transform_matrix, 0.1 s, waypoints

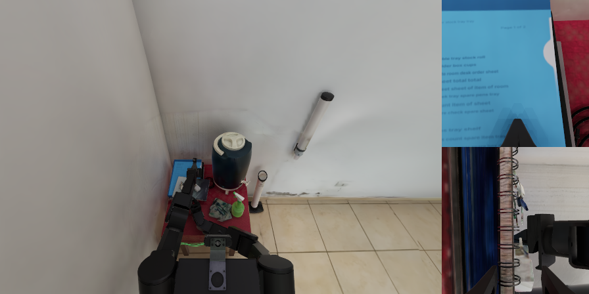R 486 169 96, 92 39 4, -4 -2 100, 35. L 714 169 93, 62 -2 -78, -2 -100 1, 0. Camera -96 12 1228, 69 -2 -72, 0 -100 3
right matrix: -0.393 -0.036 0.919 0.486 0.919 -0.019 0.393 0.169 0.004 0.999 0.041 0.096; gripper: 0.035
left matrix: 0.784 -0.020 0.621 0.714 -0.011 -1.000 -0.018 0.169 0.621 0.007 -0.784 0.093; gripper: 0.000

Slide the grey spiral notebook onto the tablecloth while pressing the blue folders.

right matrix: -0.383 -0.027 0.923 0.486 0.924 -0.014 0.383 0.172 0.003 1.000 0.030 0.090
left matrix: 0.802 -0.016 0.597 0.711 -0.009 -1.000 -0.016 0.169 0.597 0.007 -0.802 0.085
